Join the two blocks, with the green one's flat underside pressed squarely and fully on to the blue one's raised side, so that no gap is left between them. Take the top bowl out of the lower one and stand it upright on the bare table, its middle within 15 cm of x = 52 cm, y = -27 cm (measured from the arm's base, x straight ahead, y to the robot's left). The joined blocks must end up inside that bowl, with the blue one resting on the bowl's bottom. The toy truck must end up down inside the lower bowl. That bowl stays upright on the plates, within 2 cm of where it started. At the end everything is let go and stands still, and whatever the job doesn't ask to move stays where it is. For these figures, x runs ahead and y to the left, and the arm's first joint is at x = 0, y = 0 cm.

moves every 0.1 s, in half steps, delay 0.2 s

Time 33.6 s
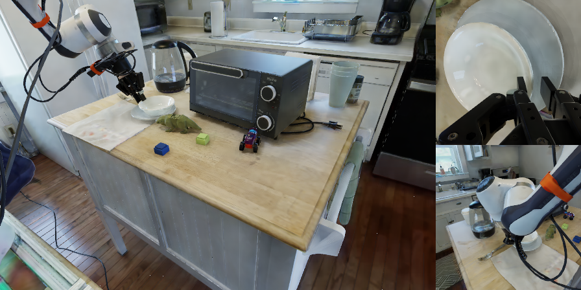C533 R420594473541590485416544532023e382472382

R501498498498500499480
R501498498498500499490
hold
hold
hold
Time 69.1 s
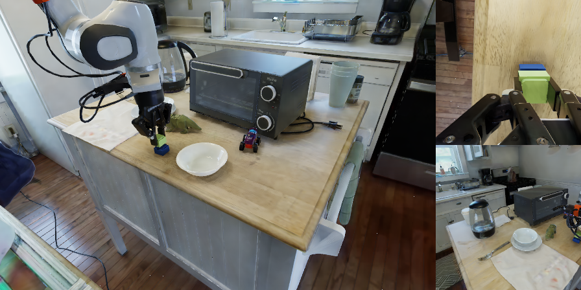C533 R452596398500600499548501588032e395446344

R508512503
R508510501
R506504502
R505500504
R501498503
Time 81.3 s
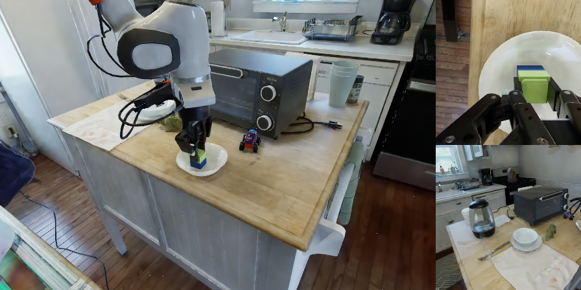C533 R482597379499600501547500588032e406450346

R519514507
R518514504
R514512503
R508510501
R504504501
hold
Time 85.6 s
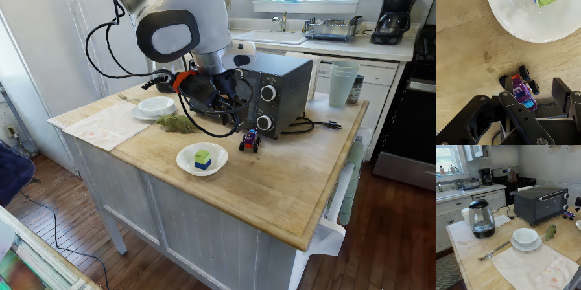C533 R506582391520596518434499576049e411450340

R555522530509440493500
R550524531510444495500
R545524529510452497500
R533524527508464501500
R523522525506472502500
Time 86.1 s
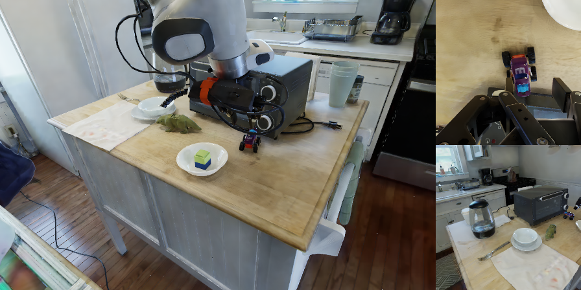C533 R514582394518594530412502548049e418453337

R515520523505482504500
R510520520504488506500
R505518517502492505500
R503518514502496507500
R502518513502498507500
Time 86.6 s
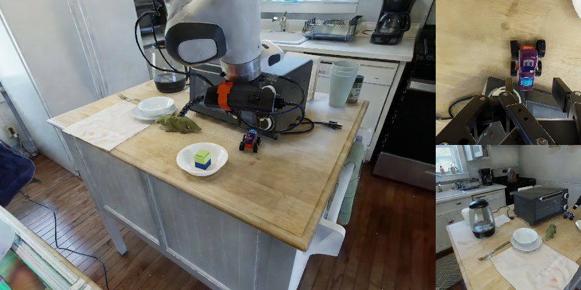C533 R518583396516593535406503534049e423455335

R500518511502498507500
R503516510
R502512505
R503506503
hold
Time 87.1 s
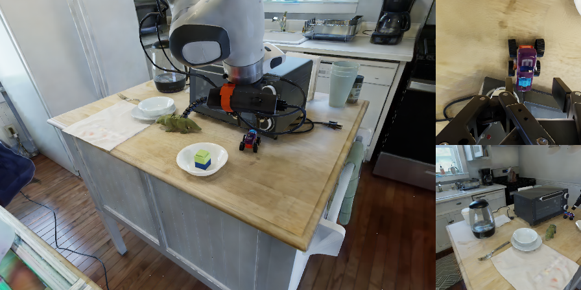C533 R518584397513593535406500533049e424456336

hold
R499496497
R497498497
R497498497
R496498499
R496498499
R496498499
R496498499
R496498499
R497508501
R498518506
R502540513500502500500
R504560523500504500500
R509568527
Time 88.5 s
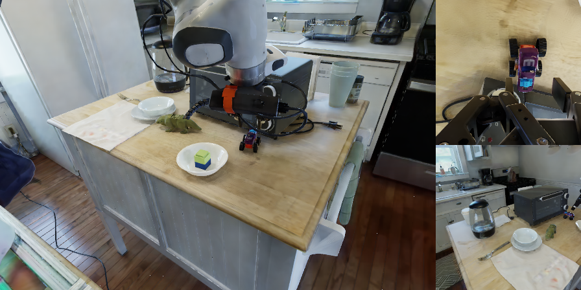C533 R518585398512593536406499533049e426458336

R517566530499506496500
R522552527500506494500
R523538525500504494500
R520526520500504494500
R519518518499504496500
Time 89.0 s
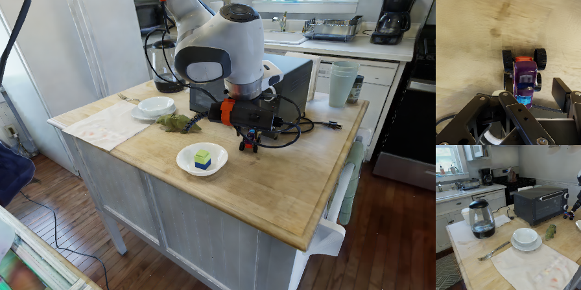C533 R517595400511593535406498534049e430462338

R518512515499504496500
R516510514499504496500
R515510512499504496500
R516510510499504496500
R512510509
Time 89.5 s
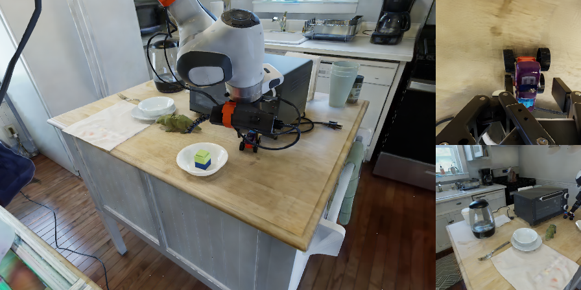C533 R518596401511593535406498534049e431464339

R509508505
R506504502
R504500499
R503498497
R501496496
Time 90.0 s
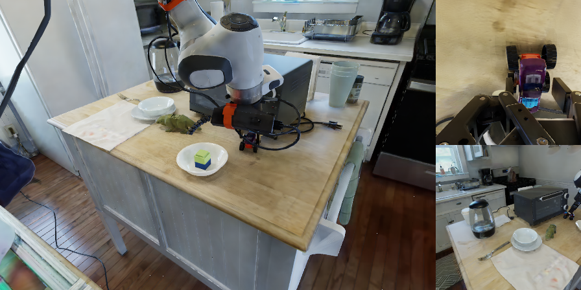C533 R519598403513593535406500535049e432465341

R499498497
R496498499
R496498499
R496498499
R496498499
R496498499
R496498499
R496498499500500500460
R496498499500500500460
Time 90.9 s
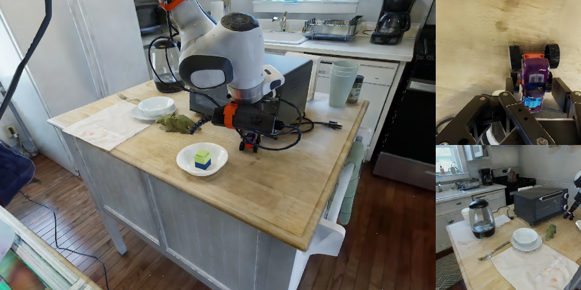C533 R520598403514593535407500536049e432465341

R496498499500500500460
R496498499500500500464
R496498499500500500466
R496498499500500500466
R496498499500500500466
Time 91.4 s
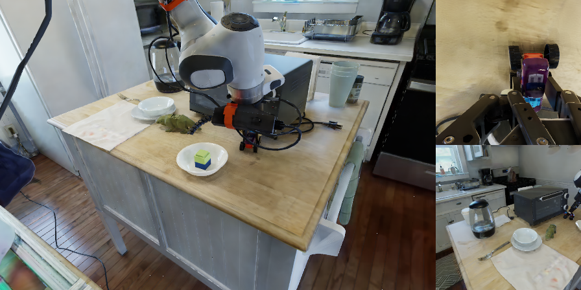C533 R520598403514593535407500536034e432465341

R496498499
R496498499
R496498499
hold
R497484497
R497470497
R491438495
R483410494
R452400510
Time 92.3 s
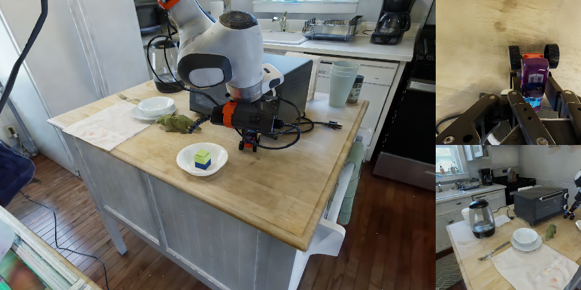C533 R519596402514593535407501536034e430464340

R425400524
R388418551
R360438570
R345456582
R343466586
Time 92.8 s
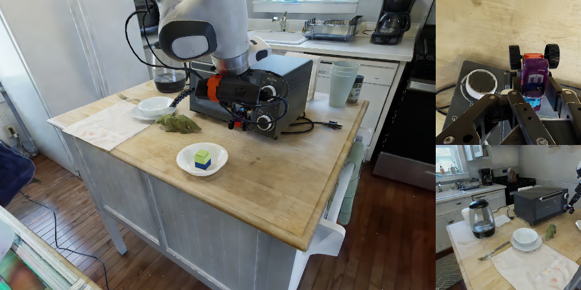C533 R509581408514592536407500537034e419454339

R350472590
R356478593
R364484600
R369490604
R377502611
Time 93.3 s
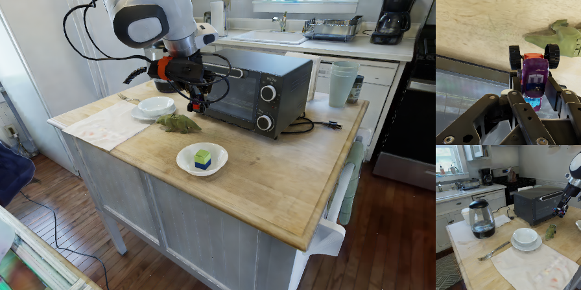C533 R479575428512593535407499536034e405448342

R386512616
R395522619
R405532623
R422538616
R438540612
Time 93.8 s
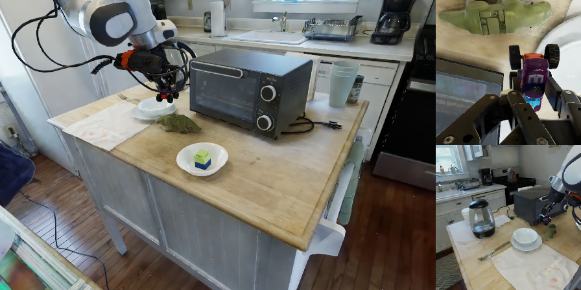C533 R451575448513593535407499536034e397448348

R459538596
R475534580
R490528562
R501522551
R508518541
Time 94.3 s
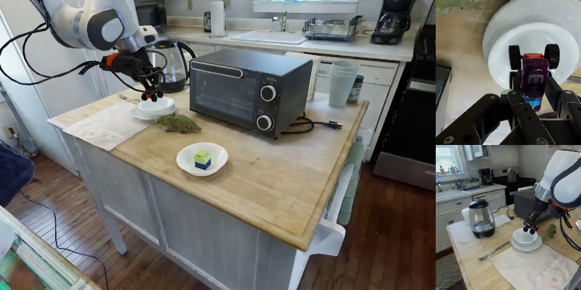C533 R435580462512593535407499536034e393451357

R511514534
R513512528
R514510526
R516510525
R516510525
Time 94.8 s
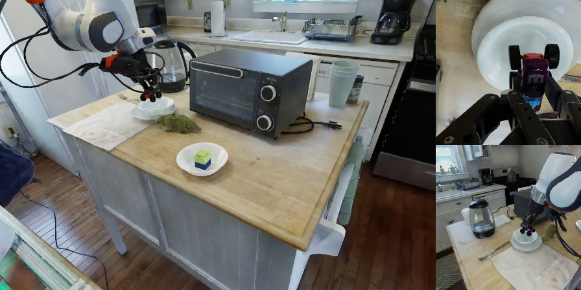C533 R434582465513593535407499536034e393453360

R515510523
R515510523
R513510522
R509508516
R505506510
hold
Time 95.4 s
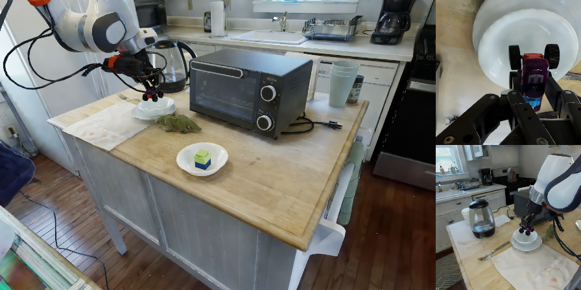C533 R435583468514593535407500536034e393454362

hold
R499496497
R498496495
R498496495
R498496495
R498496495
R498496495
R498496495
R498496495
R498512495
R498526495
R497546497
R496564499
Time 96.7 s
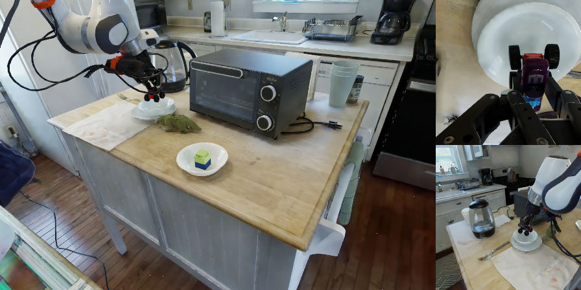C533 R436584469514593535407501536034e393456364

R499566504
R498562506
R499546508
R498534510
R500522513
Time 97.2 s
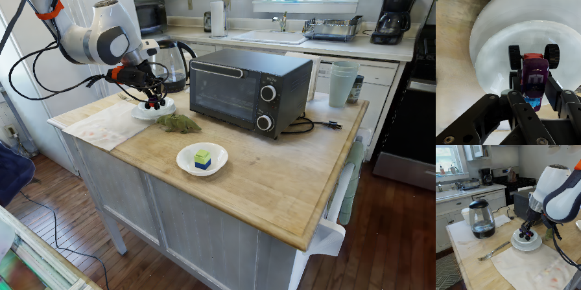C533 R435591467514593535407501536034e394458367

R500514513
R499512515
R499512515
R500512513
R500512513
R500512513
R500510511
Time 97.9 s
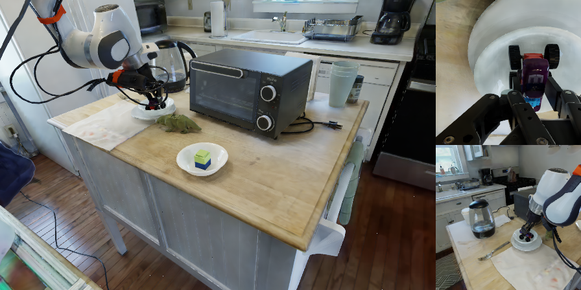C533 R435594467514593535407501536034e395460368

R502506507
R503502503
hold
R501498496
R499498496
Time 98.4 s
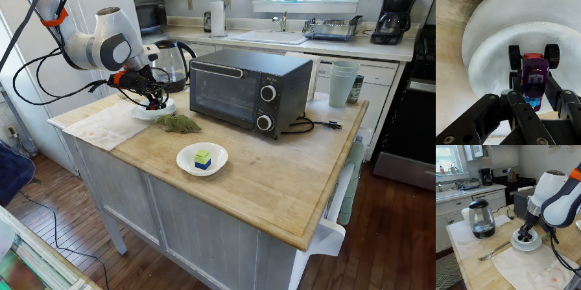C533 R435595469514593535407501536034e395461370

R499498496
R499498497
R499498497
R499498496
R499498496
R499498496
R499498496500498500519
R499498496500498500519
R499498496500498500519
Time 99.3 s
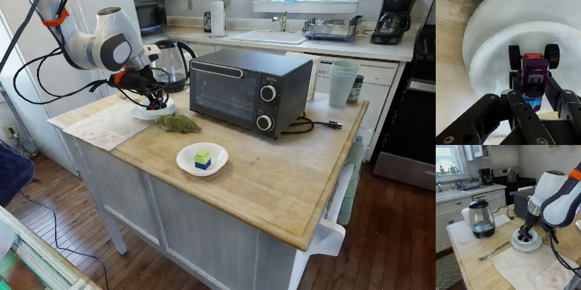C533 R435595469514593535407500536034e396461370

R499498496500498500512
R499498497
R497498497
R497498497
R497498497
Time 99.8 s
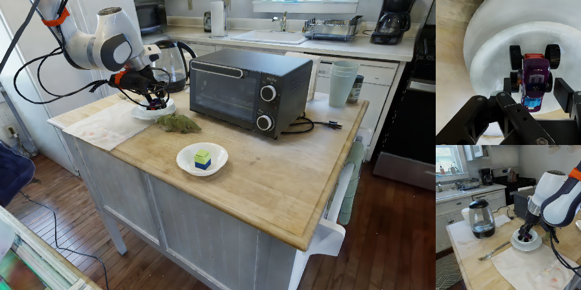C533 R436595469514593535407500536053e396461369

R499498497
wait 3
R499488496
R498476495
R492444487
R489416479
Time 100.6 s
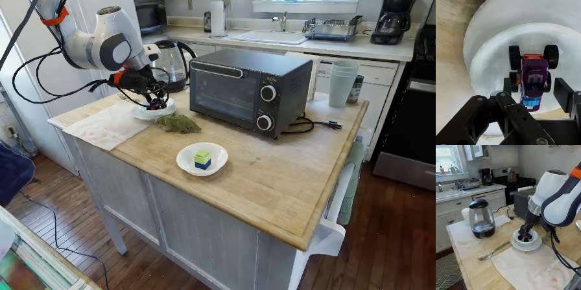C533 R435594469514592536406500535053e396460368

R485402471
R481398465
R482414468
R483432470494500500500
R487456476494500500500
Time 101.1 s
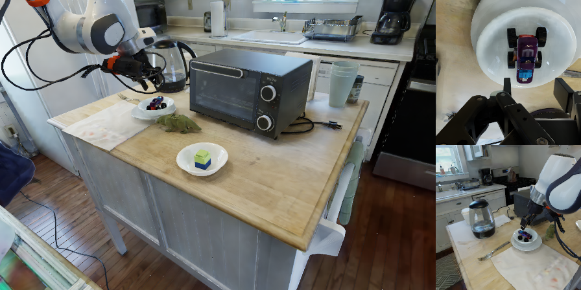C533 R434580467514592538406499535053e393453360

R490472480494502500500
R495486485494502500500
R498492489494502500500
R501498492494502500500
R500500494
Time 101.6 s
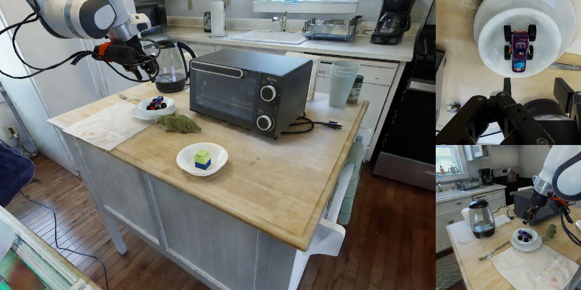C533 R432571464513592537406499535053e390448353

R501500496
hold
hold
hold
hold
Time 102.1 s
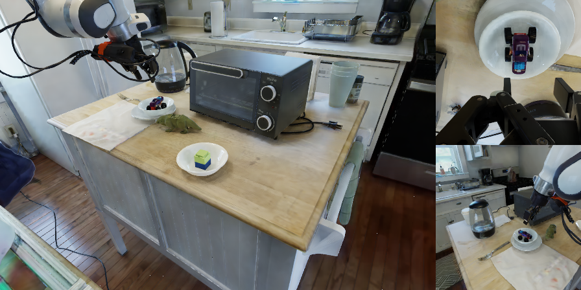C533 R432571463513592536406499535053e390448352

R501498504
R502500505
R502500505
R502502505
R501502503
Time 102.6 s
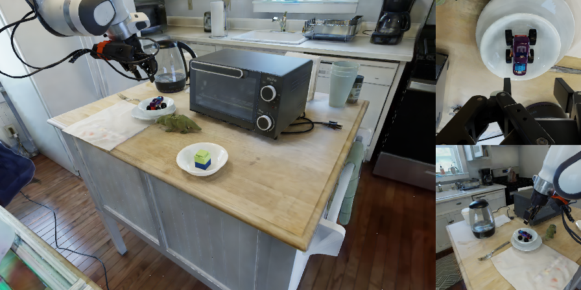C533 R432571463513593535407500536053e389448352

R501504503
R501504503
R501504503
R501504503
R501504503
R501504503
R501504503
R501504503
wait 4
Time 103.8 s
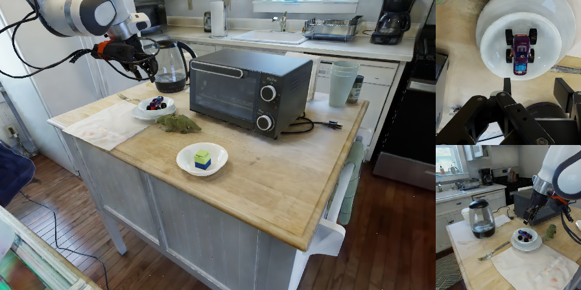C533 R432571463513593535407500536053e389448352

hold
hold
hold
hold
hold
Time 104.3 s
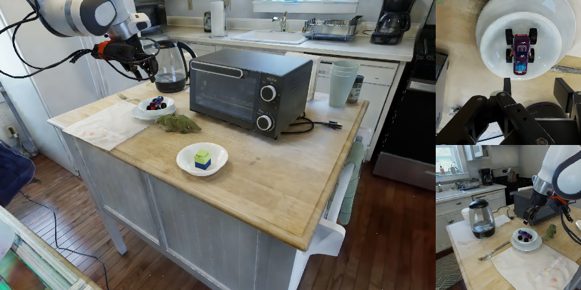C533 R432571463513593535407500536053e389448353

done
